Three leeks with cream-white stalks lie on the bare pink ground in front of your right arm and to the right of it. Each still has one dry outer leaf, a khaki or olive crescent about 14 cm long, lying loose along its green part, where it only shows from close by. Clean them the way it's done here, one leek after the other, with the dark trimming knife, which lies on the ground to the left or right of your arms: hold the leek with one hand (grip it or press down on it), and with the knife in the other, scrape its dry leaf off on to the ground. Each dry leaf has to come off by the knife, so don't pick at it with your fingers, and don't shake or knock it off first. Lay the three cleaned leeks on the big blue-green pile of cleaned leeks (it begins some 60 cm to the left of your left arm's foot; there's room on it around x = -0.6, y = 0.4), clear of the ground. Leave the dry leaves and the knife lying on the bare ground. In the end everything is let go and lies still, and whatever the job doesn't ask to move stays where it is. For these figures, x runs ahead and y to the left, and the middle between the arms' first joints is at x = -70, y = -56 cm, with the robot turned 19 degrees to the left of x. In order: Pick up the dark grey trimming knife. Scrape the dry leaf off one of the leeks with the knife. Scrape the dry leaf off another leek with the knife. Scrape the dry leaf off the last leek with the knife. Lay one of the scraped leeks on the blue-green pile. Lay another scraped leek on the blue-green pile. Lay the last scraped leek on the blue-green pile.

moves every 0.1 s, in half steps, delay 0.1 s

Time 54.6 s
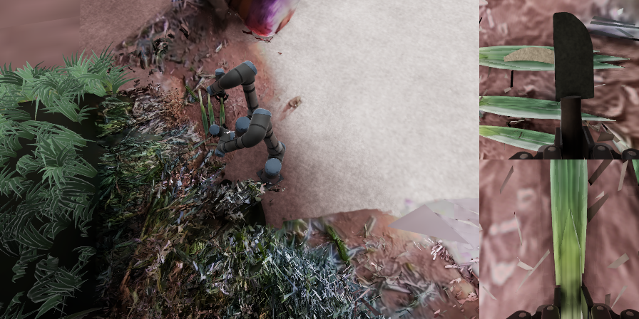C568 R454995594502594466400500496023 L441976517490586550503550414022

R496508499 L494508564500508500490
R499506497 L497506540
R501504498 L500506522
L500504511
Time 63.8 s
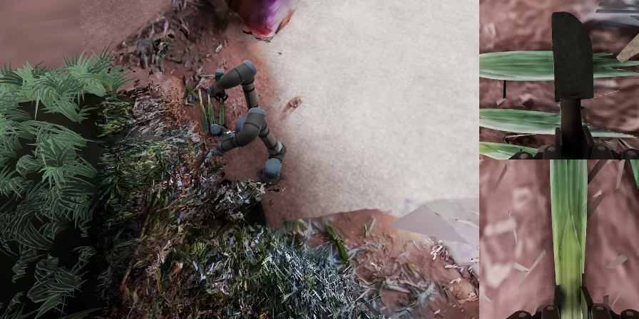C568 R453996594501594466400500497023 L440986522488586550497550413022

L503524475
L502516462
L502512445
L502508434
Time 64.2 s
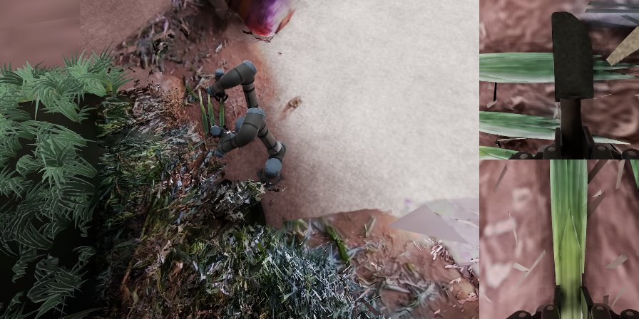C568 R453996594501594466400500497023 L440989519488586550496550413022

L503506415
L504504403
L503504394
L505504388
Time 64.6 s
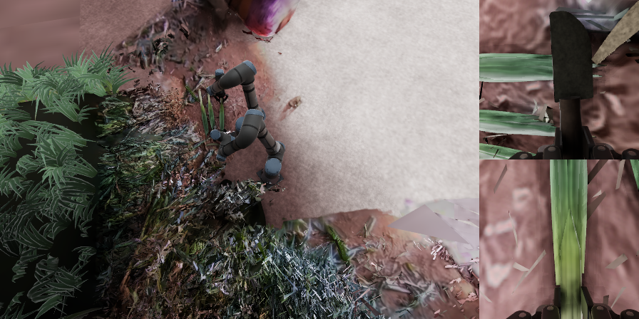C568 R453996594501594466400500497023 L441990510488586550496550413022

L504502386
L505502384
L505484412
L505466439
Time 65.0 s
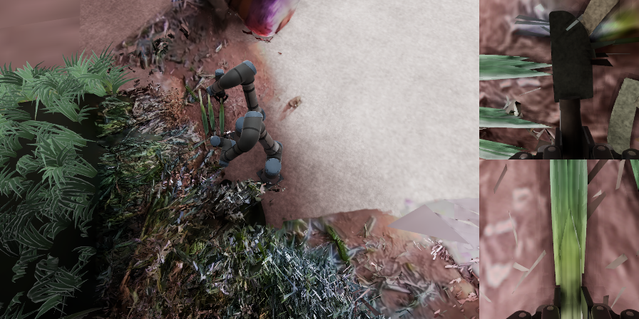C568 R453996594501594466400500497023 L441990497488586550496550413022

L503432471
L503406493
L501404503
L499408508
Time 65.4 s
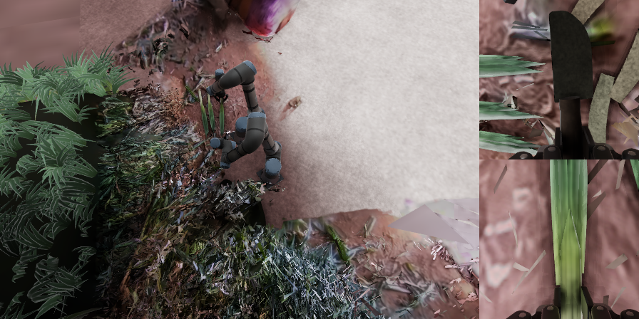C568 R453996594501594466400500497023 L441983492489586550497550413022

L500434506
L500458506
L501476503
L501488503
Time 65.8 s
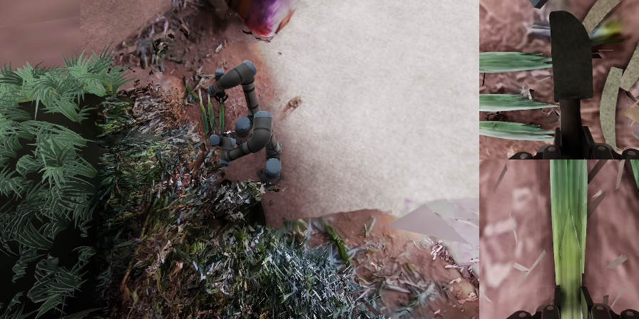C568 R453996594501594466400500497023 L441974493488586550497550413022

L500494500
hold
hold
hold
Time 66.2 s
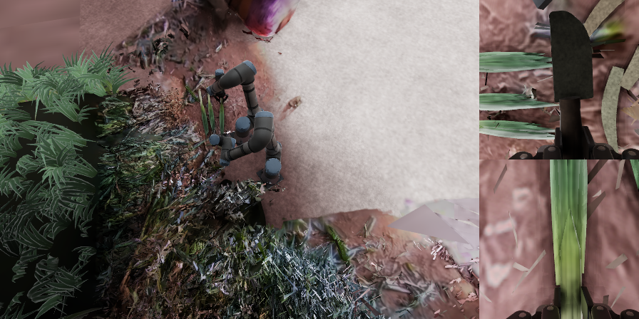C568 R453996594501594466400500497023 L441973493489586550497550413022

hold
hold
R500500500500500500529 L511500489496498499490
R500500500500500500529 L524500477493498497490
R500500500500500500529 L546500454485496494490
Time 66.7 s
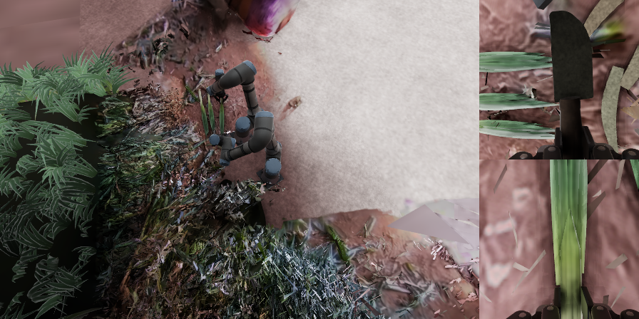C568 R453996594501594466400500497023 L442973492488586549497549413022

R500500500500500500529 L568500432478496491490
R500500500500500500522 L590502409472494489490
R500500500500500500508 L610502391468494488490
R500478504 L624506377465492484490
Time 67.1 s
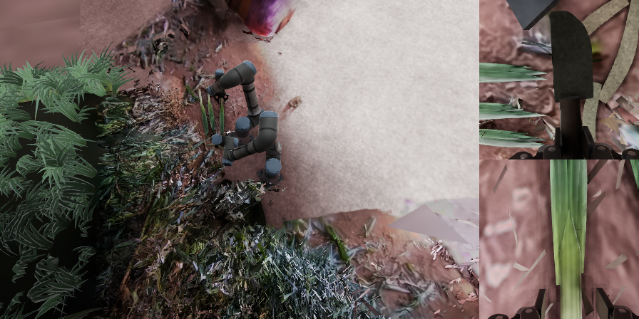C568 R453996594501594466400500497052 L449973485490590542500542409022

R499454508 L633510370462492483490
R502418527 L636518369458492481490
R504388545 L635524370454494480490
R516382584504500500500 L633538376454494480490
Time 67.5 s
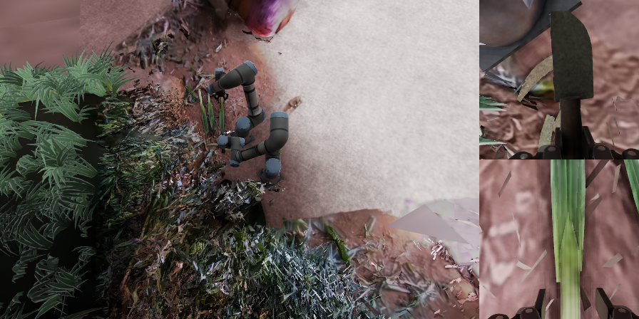C568 R453992595501594466400500497051 L463974470495596527505528404022

R527384618508502501500 L628548383453496482490
R538408655514502501500 L612562400459496484490
R547430680517502500500 L596572415467498487490
R554450695519504501500 L568582441476498490490
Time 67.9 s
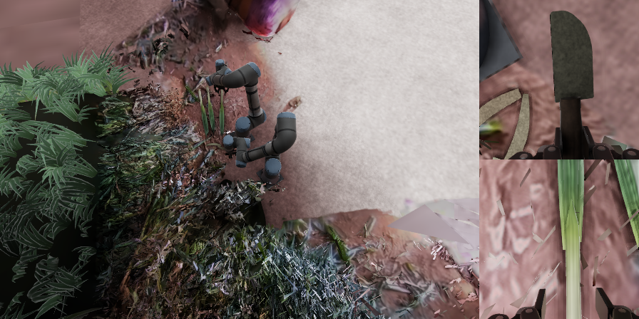C568 R456979607501595469400500497051 L478979456503600509508509401022

R559464706520504499500 L545586462485500494490
R561472711520504499500 L528578479493500497490
R560476713520502499500 L517568490
R562476714522502500500 L510554495
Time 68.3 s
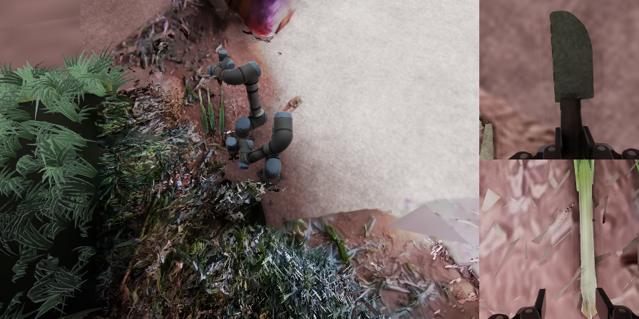C568 R462973632500597476400500499051 L485989451505600501509501400022

R562478714522502500500 L506544496
R562478714522502500500 L503530497
R562478714522504500500 L503520499
R563478712520504499500 L503512499499500497529
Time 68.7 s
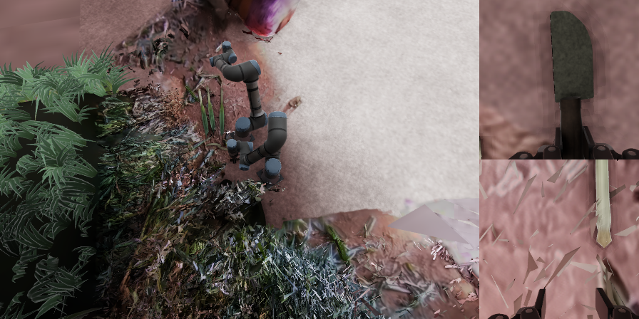C568 R469970657500599485400500499051 L485994450505600501509500400022

R563478712520504499500 L503508499499500497529
R559480700519502501500 L503504499499500497529
R554482685517502500500 L502502501500500500529
R546486651515502500500 L502502501500500500526
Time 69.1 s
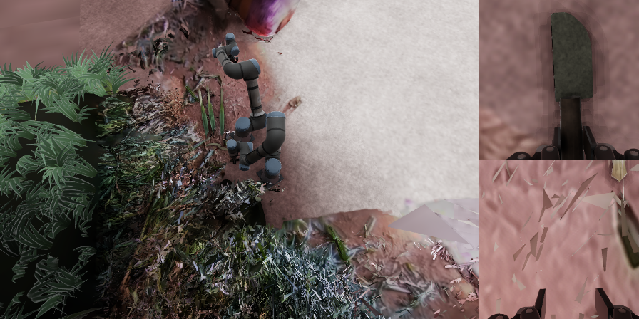C568 R476968683500600494400500501051 L485995450506600501509500400034

R537488620511502500500 L502502501500500500509
R524494580507502498500
R515496549
R509500525
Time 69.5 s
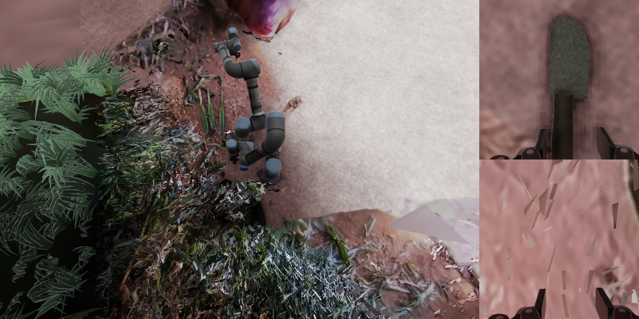C568 R480966698500600499400500502051 L486995450506600501509500400051

R506500513
R504502506
R503502503
hold
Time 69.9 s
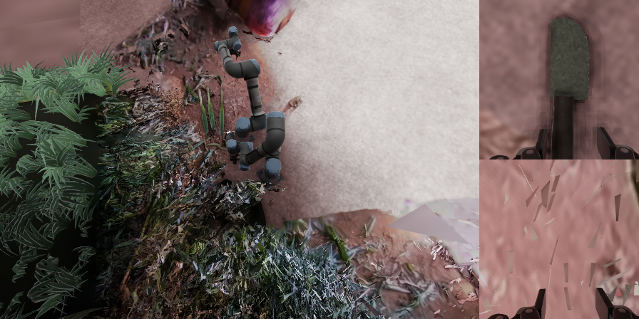C568 R481966700500600500400500502051 L486995450506600501509500400051

hold
hold
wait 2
L496476500
L492454503
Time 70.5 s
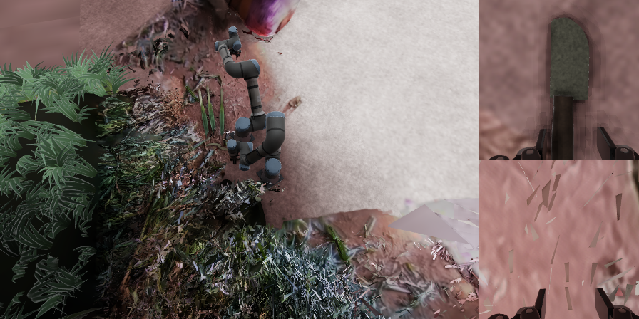C568 R481966701500600500400500502051 L486995450506600501509500400051

L480414512
L470382521
L446368554502512505500
L427366583503526510500
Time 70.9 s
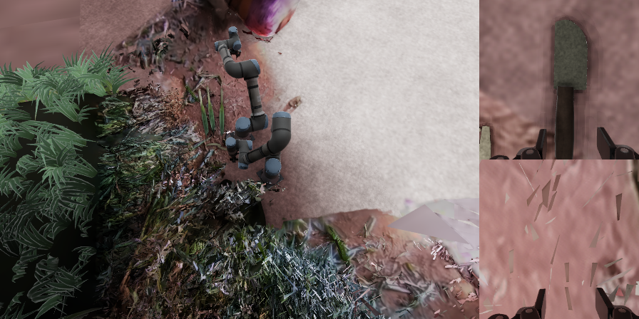C568 R481966701500600499400500502051 L484987451506600500508500400051

L403388621505542515500
L387412651505552519500
L376434673505560521500
L369448685506564524500
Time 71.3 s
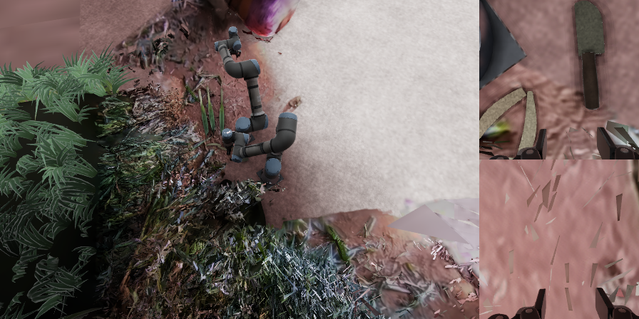C568 R481966701500600499400500502051 L473973464501600502494502400051

L367460695505566526500
L368468699505568526500
L373478703508568524500
L376486705508568523500
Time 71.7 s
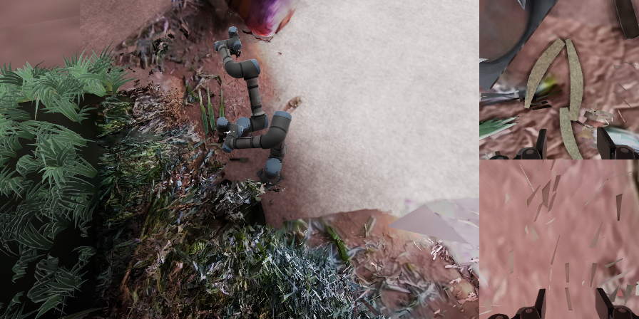C568 R481966701500600499400500502051 L457967486491600505467502406051

L383494703510566519500
L388500701511564515500
L393506701512562513500
L398512698513560511500
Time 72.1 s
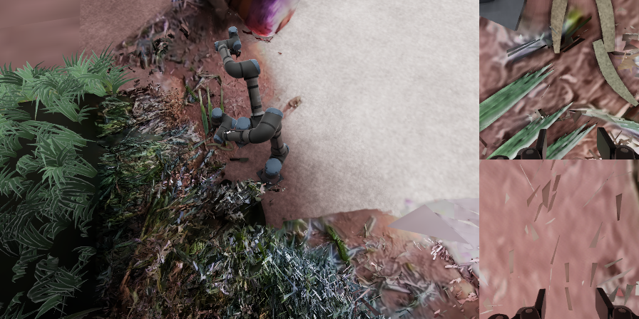C568 R481966701500600499400500502051 L442966510486598512442501418051

L402518700513558511500
L406522700513558510500
L410526701513558510500
L412530702513558510500
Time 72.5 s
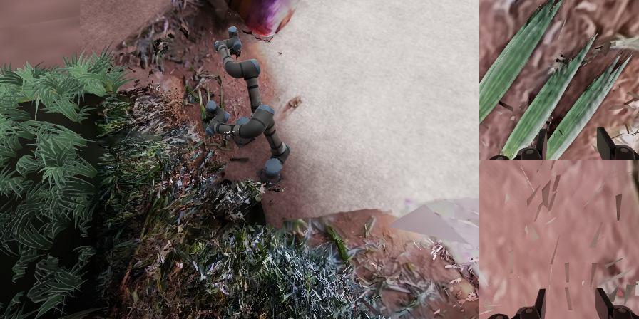C568 R481966701500600499400500502051 L430967534485597521424502435051

L414532701513560510500
L414532701513560510500
L421532688512556509500
L427530673510552508500
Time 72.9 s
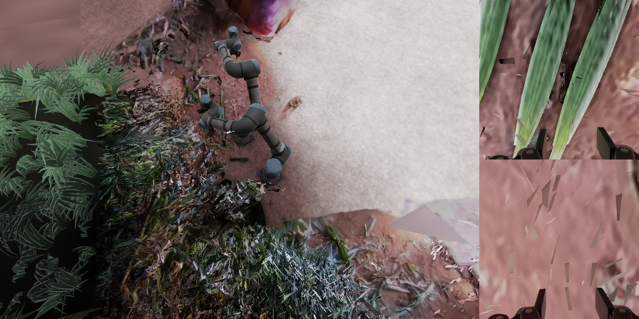C568 R481966701500600499400500502051 L419971558487595530410502456051

L442526643509542506500
L453522613507534505500
L470516576506524502500
L482510547504514501500
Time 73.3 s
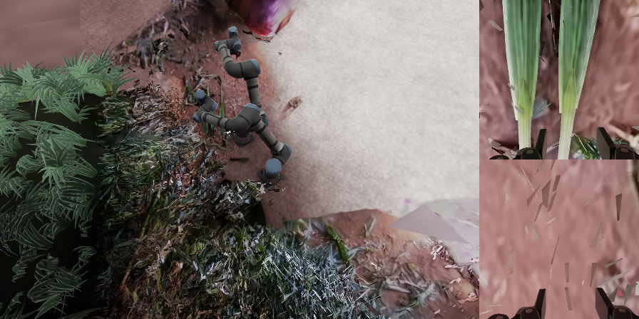C568 R481966701500600499400500502051 L411973576491593535404501473051

L492508525502508501500
L497506512
L500504506
L501504503
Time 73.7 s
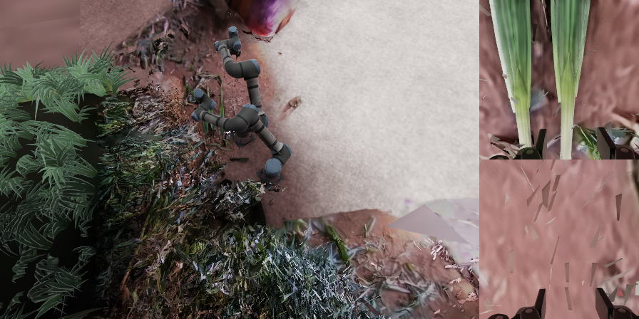C568 R481966701500600500400500502051 L410974580492593537403500478051

L501504503
hold
hold
hold
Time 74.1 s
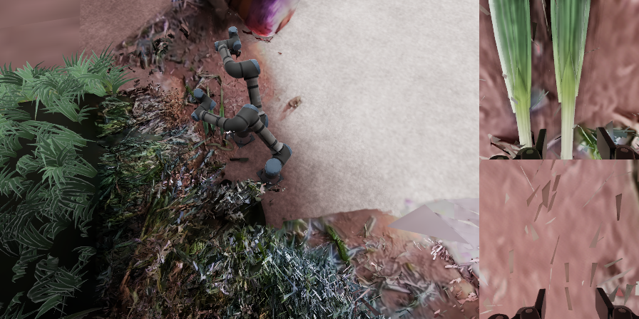C568 R481966701500600499400500502051 L410975581492593537402500478051

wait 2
L498516506
L497532512
L493560523
L491582533
L491586535
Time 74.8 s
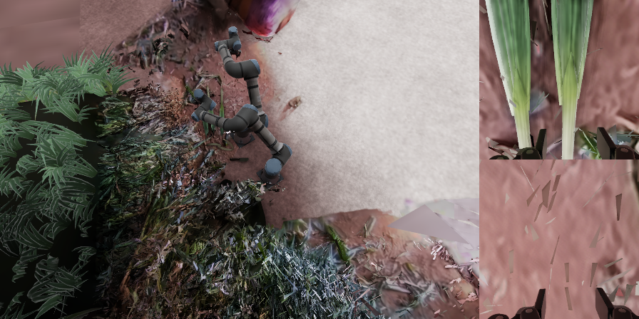C568 R481966701500600499400500502051 L410978582492593537402501478051

L491584533
L493574529
L494566526
L494556521
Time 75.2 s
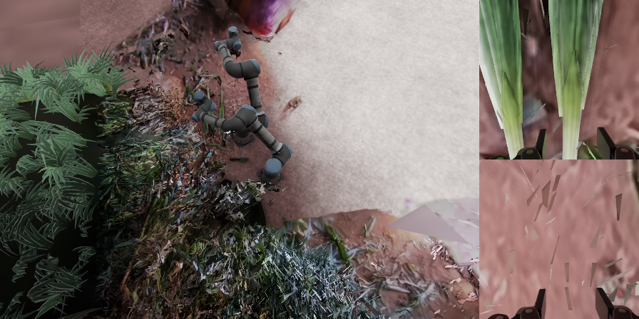C568 R481966701500600499400500502051 L409988586492593537402501478051

L495550519
L495534513
L496522509
L498512506
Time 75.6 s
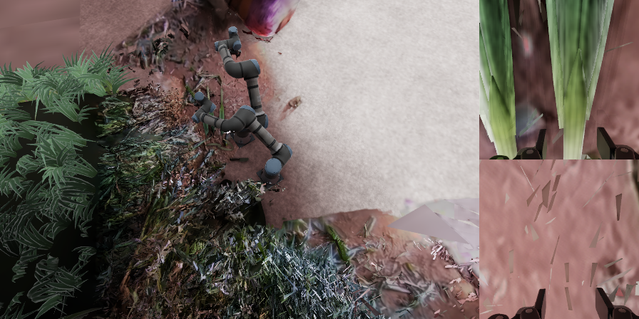C568 R481966701500600499400500502051 L408994588492593537402501478051

L499506504
L499502502500498500460
L497500501500498500460
L497500501500498500460
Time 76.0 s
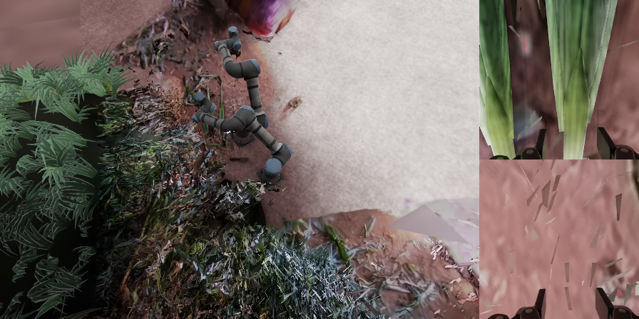C568 R481966701500600499400500502051 L408996589492593537402500478051

L498498499
L500498500500500500460
L502500501500500500476
L503500499500500500478
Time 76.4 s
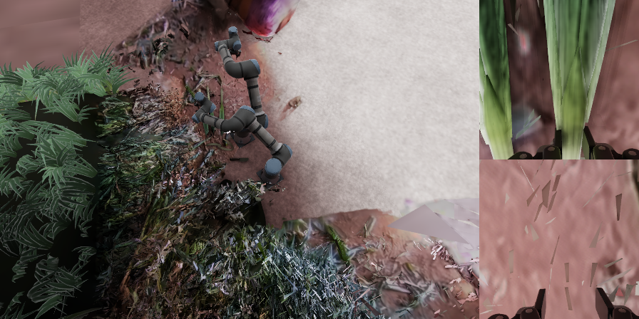C568 R481966701500600499400500502051 L408996589492593537403500477023

L503500499500500500478
L501500498500500500478
hold
hold
hold
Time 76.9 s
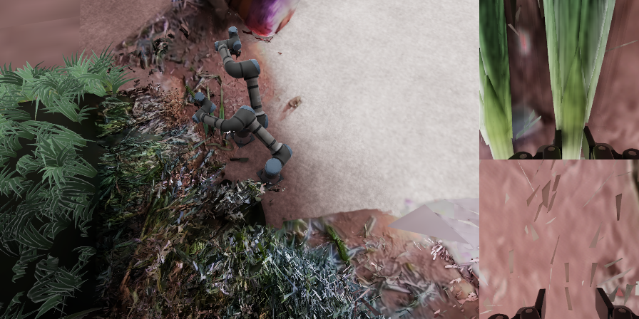C568 R481966701500600499400500502051 L408996589492593537403500477023

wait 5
L503474493498500499490
L504448484496500499490
L509404465494500500490
L514364448492500499490
L529342415489500500490
